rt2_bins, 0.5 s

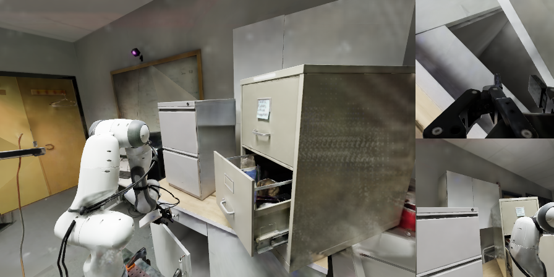R 420 149 -38, 48 -28 -83, -47 72 -51, 39. Camera -176 -565 690, 81 54 -23, 54 -84 -5

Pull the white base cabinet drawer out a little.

0 142 167 125 85 110 182 139
